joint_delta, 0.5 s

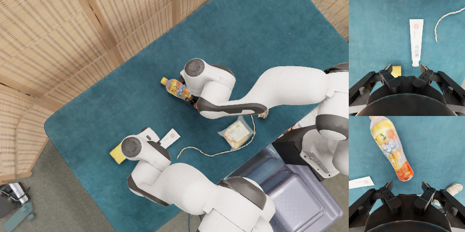R joints 24 26 11 -113 0 126 -11, 454 79 105, -21 -5 -98, 2 -100 5, 85. L joints 9 7 12 -147 -3 153 60, 416 414 89, -1 -1 -100, -99 -15 1, 85. Camera 318 311 1444, 10 -7 -99, -55 -83 0

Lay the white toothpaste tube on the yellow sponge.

R493618516707467368378500 L471466482425516544440501
